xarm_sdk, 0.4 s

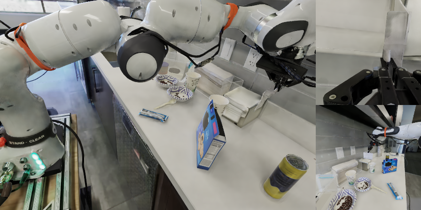R 885 -142 221, 41 11 -90, -23 97 1, 9. Camera 182 -506 497, 36 75 -56, 92 -38 9
arm.set_servo_cartesian([885.1, -142.0, 221.2, 179.3, 25.4, -166.7])
arm.set_gripper_position(82)

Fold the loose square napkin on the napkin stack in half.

arm.set_servo_cartesian([873.1, -112.1, 215.8, 179.3, 25.3, -166.7])
arm.set_gripper_position(0)
